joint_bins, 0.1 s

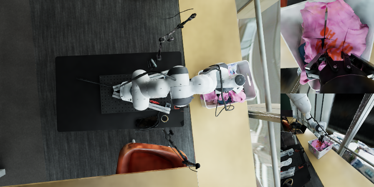R joints 2 25 3 -115 -4 141 6, 606 57 141, 1 -1 -100, -4 100 -1, 52. Camera -11 -52 2008, 1 2 -100, 100 1 1

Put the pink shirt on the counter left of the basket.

128 125 128 128 128 124 128 36
